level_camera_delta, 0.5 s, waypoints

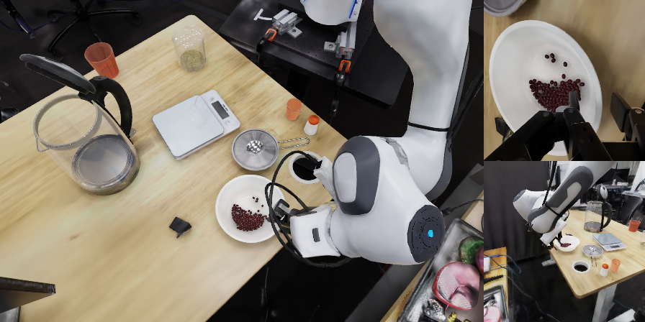R 81 672 184, -43 86 28, 72 51 -46, 38. Camera 715, 0 89 45, 100 0 0

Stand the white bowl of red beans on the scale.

R500501497499500500499
